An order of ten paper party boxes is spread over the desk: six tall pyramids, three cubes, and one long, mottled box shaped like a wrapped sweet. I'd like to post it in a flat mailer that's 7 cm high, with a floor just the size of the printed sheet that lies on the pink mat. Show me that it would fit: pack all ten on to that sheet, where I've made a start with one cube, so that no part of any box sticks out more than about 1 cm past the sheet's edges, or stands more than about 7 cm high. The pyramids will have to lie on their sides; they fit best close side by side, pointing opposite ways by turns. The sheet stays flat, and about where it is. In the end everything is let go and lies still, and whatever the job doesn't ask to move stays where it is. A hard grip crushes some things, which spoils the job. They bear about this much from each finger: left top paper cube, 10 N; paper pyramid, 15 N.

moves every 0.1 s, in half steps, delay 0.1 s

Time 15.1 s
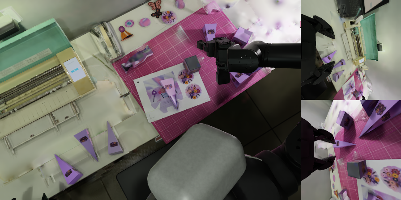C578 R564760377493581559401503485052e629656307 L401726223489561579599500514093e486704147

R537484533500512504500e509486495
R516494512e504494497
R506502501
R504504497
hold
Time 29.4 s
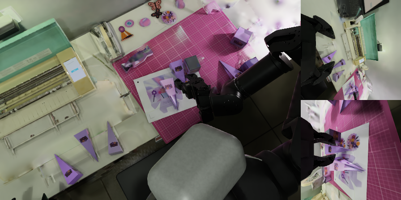C578 R535772337477581554408500461037e607660319 L401726223489561579599500514093e486704147

R498424504500500500539
R498454504501500503529
R498484504501500503512
hold
hold
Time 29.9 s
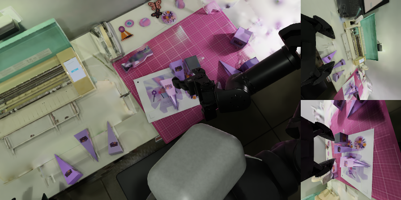C578 R535760337477581554408499461075e613653318 L401726223489561579599500514093e486704147

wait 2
R508502506498506499500e503502499
R528504524496524503500e509506495
R558506550497548507500e519512489
R598512564495568506500e527516484
R634518568494582504500e534518479
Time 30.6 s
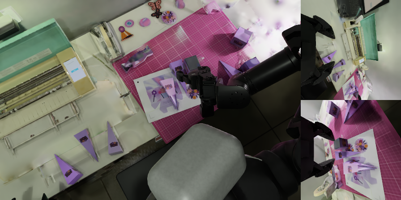C578 R544761344488582556401495485075e616654316 L401726223489561579599500514093e486704147

R666518561495592502500e538518476
R691518541498598499500e540516472
R701514515498596495500e538514471
R694510488498588490500e535510472
R671502475501576489500e529506476
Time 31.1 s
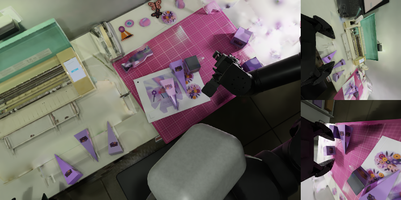C578 R591765354534583544424497565075e625657310 L401726223489561579599500514093e486704147

R630500468502558492500e522502482
R576496479501534494500e514500489
R528498493499512497500e507500494
R504500500
hold
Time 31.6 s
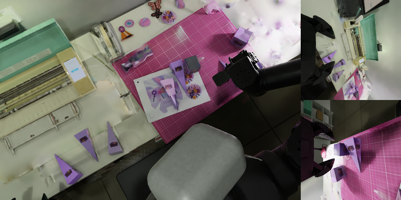C578 R614765349551581528452500588075e629658307 L401726223489561579599500514093e486704147

hold
hold
R503508499
R504518500500498500500
R500526500
R498528499
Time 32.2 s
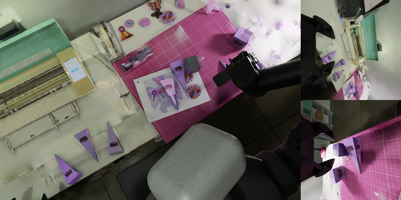C578 R615767349551581528452500587075e629659307 L401726223489561579599500514093e486704147

R497528501
R499522502
R499522502500500500495
R497524501502500501495
R497520501500500500495
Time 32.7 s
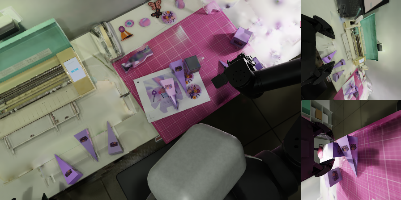C578 R615774349551581529451500587074e626662308 L401726223489561579599500514093e486704147

R498514499500500500495
R496506503502500501495
R498502499500500500495
R497500501500500500495
R497500501500500500495
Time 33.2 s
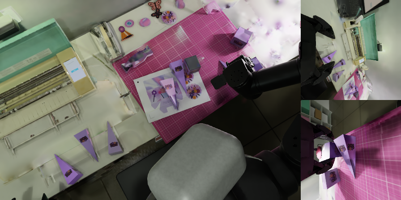C578 R615776348551581529452500588066e625664308 L401726223489561579599500514093e486704147

R497500501500498500495
R497500501500500500495
R500500500500500500495
R499500502500500500495
R499500502500500500495
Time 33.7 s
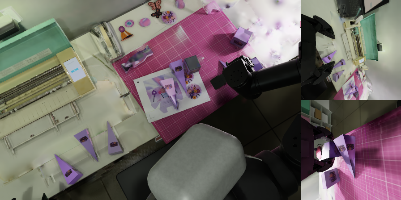C578 R614776348551581528452500587060e625664308 L401726223489561579599500514093e486704147

R499500502500500500495
hold
R500476500500500500508
R500452500
R502430501
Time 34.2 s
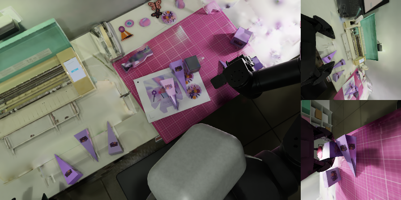C578 R614773349551581528451500587059e626663308 L401726223489561579599500514093e486704147

R502418501
R500450500
R500486500
R502500496
hold
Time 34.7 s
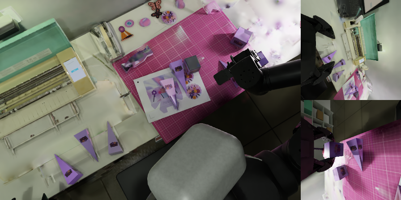C578 R614761349551581529451500587059e631656305 L401726223489561579599500514093e486704147

R504500497
R504500497
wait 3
R489500504500492500500e500500500
R457500515501474503500e498496504
R416498522502452505500e495492506
R376494523502432505500e490488511
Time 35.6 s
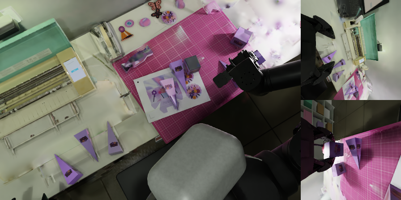C578 R608761351546581536440499580059e631655305 L401726223489561579599500514093e486704147

R351492507502418505500e490484513
R340488487503410504500e490480513
R347484459502408501500e490476513
R361484439501412498500e490474511
R387484427502420496500e494476508
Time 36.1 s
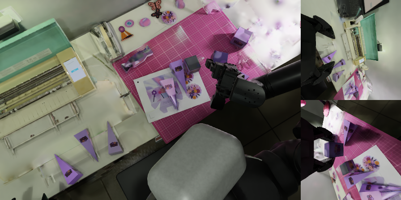C578 R569758348504581558401496513059e629651308 L401726223489561579599500514093e486704147

R415486427502430496500e495476506
R447492439501448494500e496480505
R472494465502470496500e496488505
R486498487500488500500e496496503
R497500496
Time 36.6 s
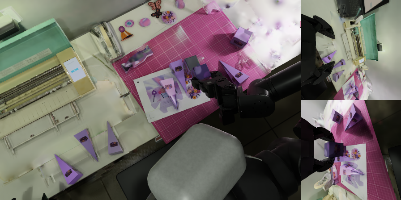C578 R553756334480581555406499467059e628647309 L401726223489561579599500514093e486704147

hold
hold
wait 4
R499510502
R499518502
R499526502
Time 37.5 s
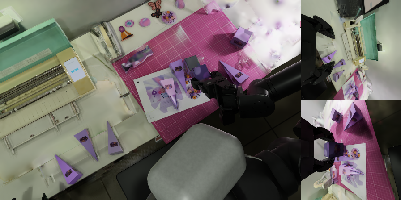C578 R552757333479581555406499466059e627647310 L401726223489561579599500514093e486704147

R500530500
R500532500e486526507
R500532500e488526506
R500524500
R498524499
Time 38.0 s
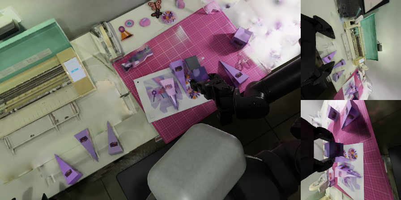C578 R553764334480581555406499466059e623651312 L401726223489561579599500514093e486704147

R498526499
R498530499
R500532500
R500524500
R501524498
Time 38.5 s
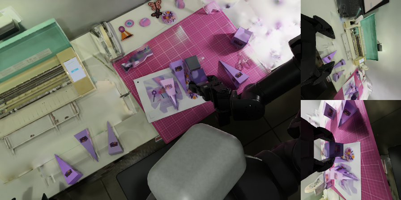C578 R552770334479581555406499466059e619655314 L401726223489561579599500514093e486704147

R497526501
R498522499
R498514499
R498506499500500500514
R499502502500500500509
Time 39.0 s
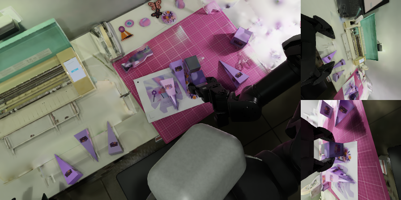C578 R553775333480581555406499466061e616658315 L401726223489561579599500514093e486704147

R499498502502500501506
hold
R502482501
R502464501
R499430502
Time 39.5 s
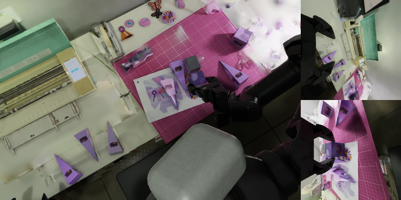C578 R553773333479581555406500466068e619657314 L401726223489561579599500514093e486704147

R498406504
R495394506
R494392508
R494390508
R493390510
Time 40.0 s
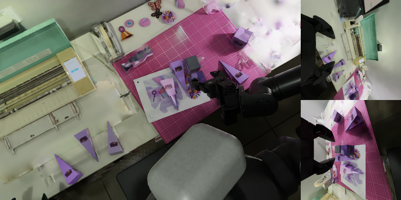C578 R553750332480582554406501465068e633647304 L401726223489561579599500514093e486704147

R490430511503504504500
R490470513505504504500
R498496504e501502498
hold
hold
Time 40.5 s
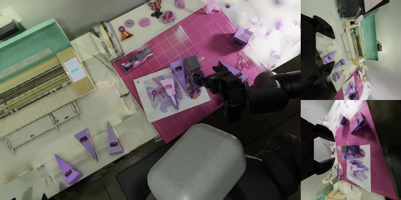C578 R552739334480581555406500466068e642649294 L401726223489561579599500514093e486704147

hold
hold
hold
R501504503500498500500e503502495
R506518510497492496500e501500498
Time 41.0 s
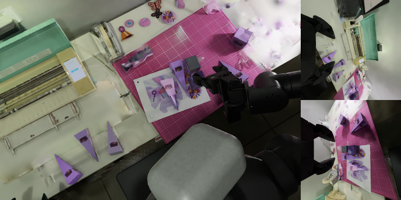C578 R552739334480581555406500466068e642649294 L401726223489561579599500514093e486704147

R516538518495486491500e497496505
R527552528495480487500e492492512
R539566530491476482500e489490515
R558572532483476481500e488490516
R575572529479478479500e488488516
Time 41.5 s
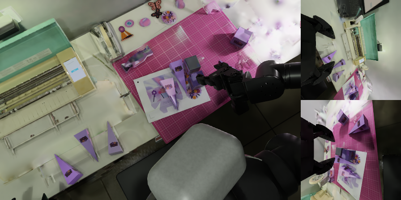C578 R559752337480587545414506449068e641647296 L401726223489561579599500514093e486704147

R594566527475484477500e488486516
R606556515471488477500e488486516
R608540509469492481500e489486515
R606524501468498483500e490486513
R598510500471502486500e490486513
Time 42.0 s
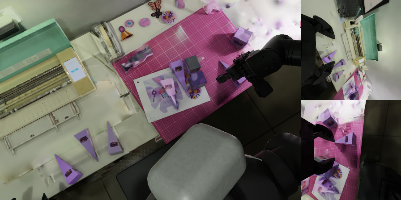C578 R581767339491598520423505437068e638644299 L401726223489561579599500514093e486704147

R577498496476504491500e490486511
R562494496482504491500e492490507
R534494498489504495500e496494505
R512496503e499498502
hold
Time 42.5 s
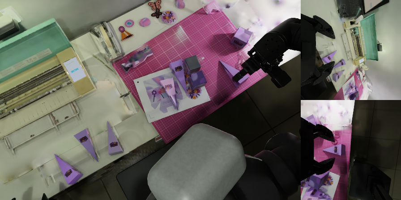C578 R599767338500600500421500438068e637642302 L401726223489561579599500514093e486704147

hold
hold
hold
R498510499500500500495
R498518499500500500495
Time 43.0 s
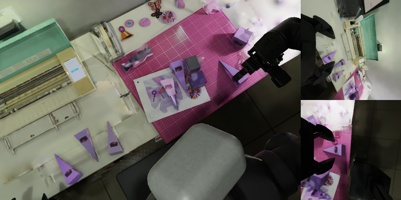C578 R599767338500600500421500438068e636642302 L401726223489561579599500514093e486704147

R501526498500500500495
R504530497
R504532495
R504526495
R504524495498498499495
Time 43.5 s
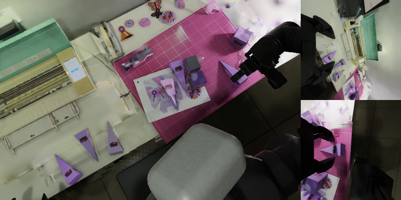C578 R599773338499600500421499438063e633642305 L401726223489561579599500514093e486704147

R504526497498500499495
R504522497501500498494
R501514498500500500494
R501506498500500500494
R499502502500500500494
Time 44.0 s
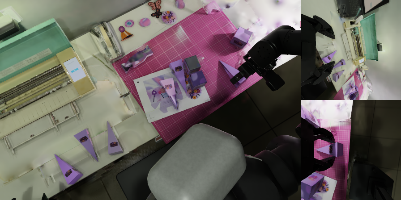C578 R599779338500600500421499438056e630643308 L401726223489561579599500514093e486704147

R499500502500500500494
R499500502500500500494
R497500501500500500494
R497500501500500500494
R499500502500500500494
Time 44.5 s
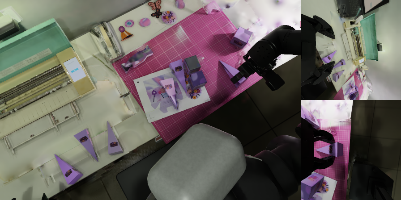C578 R599779338500600499421499438048e630643308 L401726223489561579599500514093e486704147

R499500502500500500495
R500500500500500500495
R500480500500500500507
R500460500
R496444503
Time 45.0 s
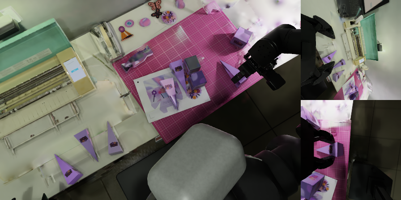C578 R599777337500600499421499438047e630642308 L401726223489561579599500514093e486704147

R496436503
R495432506
R492432507
R489458508
R489484508
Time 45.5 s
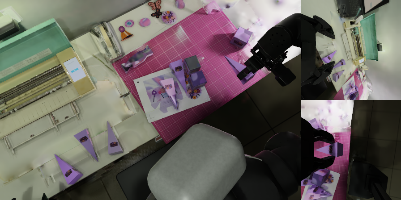C578 R600761337501600499421500438047e639643299 L401726223489561579599500514093e486704147

hold
hold
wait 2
R492498503502498501500e500500500
R470496512507500503500e495496506
R440492520511500505500e485490517
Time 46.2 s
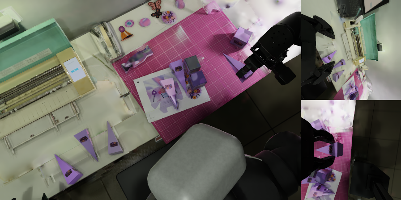C578 R598759339499600501421500438047e639643299 L401726223489561579599500514093e486704147

R412488518513500506500e476486528
R388488513514504507500e466486535
R374492496512506508500e459492540
R366496474506508507500e453500544
R366500450499514506500e446510543
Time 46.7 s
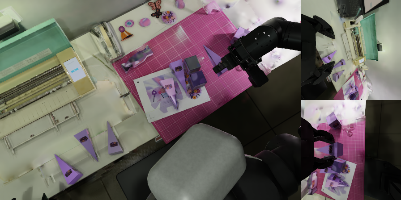C578 R574756344493599514418503442047e633641305 L401726223489561579599500514093e486704147

R375506428494516504500e445520542
R394510406489518499500e444530538
R413512395484518497500e447536533
R435512390481516493500e453538524
R455508399482514491500e460538519
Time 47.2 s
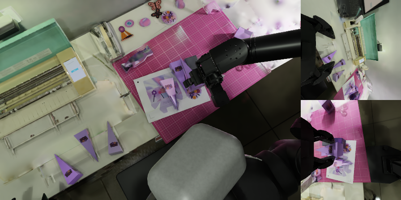C578 R544757324495600509409499459047e619647315 L401726223489561579599500514093e486704147

R471506416484510492500e470530512
R485504447489506495500e481520507
R493502477e493510501
R497502492
hold
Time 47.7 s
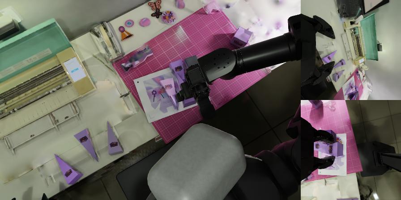C578 R539758310500600500406500466047e613652318 L401726223489561579599500514093e486704147

hold
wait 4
R500510500
R500518500
R502526501
R503530499
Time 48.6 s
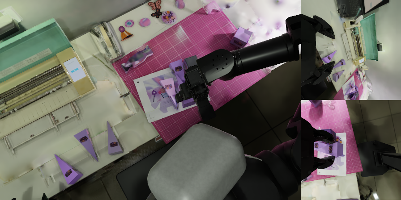C578 R538760310500600499406500466047e612653318 L401726223489561579599500514093e486704147

R503532499
R504532497
R505528498
R505528498
R503530499
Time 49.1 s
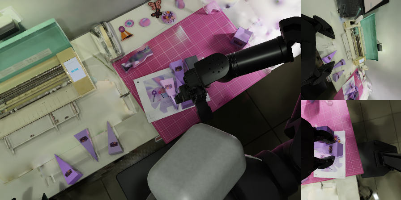C578 R538767310500600499406500466047e610656319 L401726223489561579599500514093e486704147

R504532497
R504532497
R504528500
R504526500
R503528499
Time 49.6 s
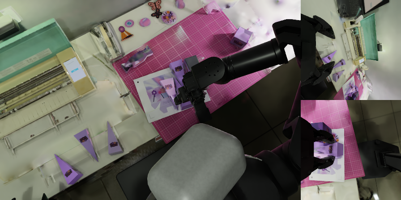C578 R538773310500600499406500466047e607659319 L401726223489561579599500514093e486704147

R504522497
R505516498
R503508499500500500514
R503504499500500500509
R503502499500498500506
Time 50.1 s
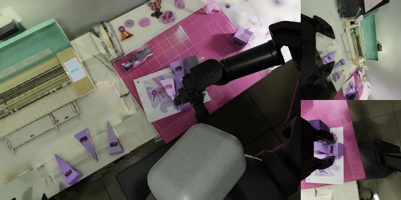C578 R538777310500600499406500466050e606660319 L401726223489561579599500514093e486704147

R503500499
R503482499
R503462499
R499438502
R496422505
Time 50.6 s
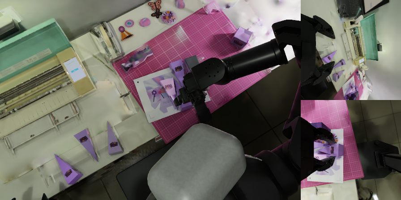C578 R539774309501600499406500465056e607659319 L401726223489561579599500514093e486704147

R495416506
R496416505
R496416505
R495416506
R495450506
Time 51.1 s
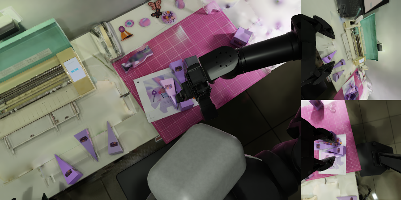C578 R539752309501600499406501465056e614651317 L401726223489561579599500514093e486704147

R496482505
hold
hold
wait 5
R497502501498502499500e497500501
R492510503494508499500e486502507
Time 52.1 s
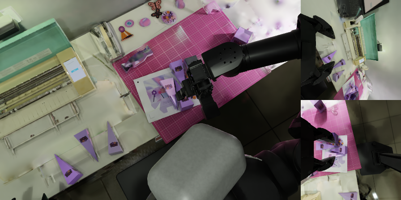C578 R538748310500600499406500465056e615649317 L401726223489561579599500514093e486704147

R481520508489518499500e472502513
R471530515484526497500e458504518
R460536523482532496500e445506523
R450540532484540497500e434506522
R441544541485544495500e425506522
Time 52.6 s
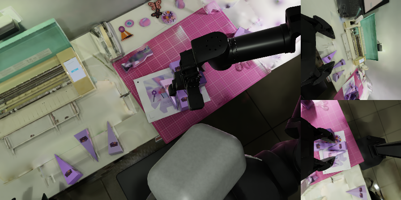C578 R531753313500599486401498487056e606649321 L401726223489561579599500514093e486704147

R432544554486548496500e417508521
R424544568492554498500e414508514
R423542579496556498500e412508509
R419536588500554500500e410508504
R417530596504554502500e410508499
